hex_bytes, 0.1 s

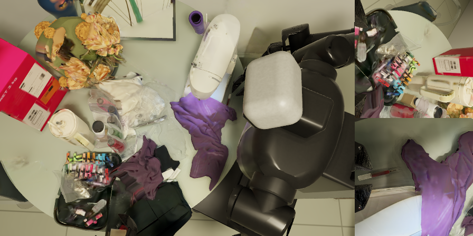R 265 1201 478, -53 74 -41, -81 -29 51, 19. L -237 1009 -71, -56 58 59, 73 1 69, 92. Camera 1258, 0 96 28, 100 0 0

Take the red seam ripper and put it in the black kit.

7EE7FE8048117F97EAC89800800800800800800000
